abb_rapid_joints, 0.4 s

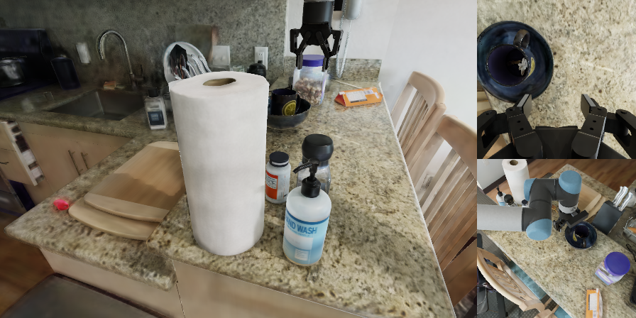R joints -184 -51 59 -97 -90 56, 761 83 209, 0 0 -100, -86 -50 0, 62. Camera 163 613 386, 77 -37 -53, -45 -89 -3
MoveAbsJ [-183.8,-51.2,58.5,-97.0,-90.0,56.0], vmax, fine, tool0;
g_MoveTo 62.1;

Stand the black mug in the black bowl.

MoveAbsJ [-184.0,-52.1,59.1,-96.6,-90.1,55.8], vmax, fine, tool0;
g_MoveTo 85.0;
